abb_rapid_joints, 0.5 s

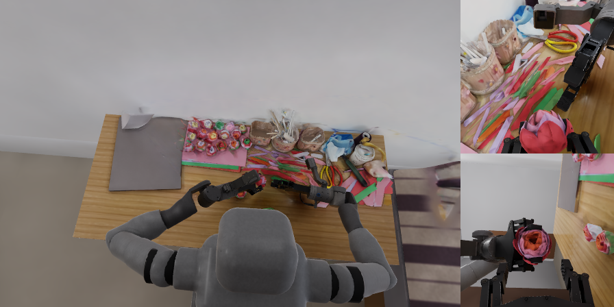R joints 7 43 -31 -75 78 53 61, 346 -105 179, 13 99 1, 11 0 -99, 64. L joints -16 43 54 -120 -33 31 -4, 353 -46 179, 44 -75 -49, -88 -48 -6, 39. Camera 8 59 1328, 37 2 -93, 9 -100 1
T_ROB_R: MoveAbsJ [6.7,42.9,-30.8,-75.3,78.3,53.5,61.0], vmax, fine, tool0;
T_ROB_R: g_MoveTo 63.6;
T_ROB_L: MoveAbsJ [-16.0,42.8,53.9,-119.8,-33.0,31.0,-3.8], vmax, fine, tool0;
T_ROB_L: g_MoveTo 38.8;

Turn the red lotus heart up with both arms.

T_ROB_R: MoveAbsJ [8.6,43.3,-34.4,-74.3,81.2,52.2,61.2], vmax, fine, tool0;
T_ROB_R: g_MoveTo 63.8;
T_ROB_L: MoveAbsJ [-16.0,43.3,53.5,-120.3,-33.1,30.6,-3.9], vmax, fine, tool0;
T_ROB_L: g_MoveTo 37.2;
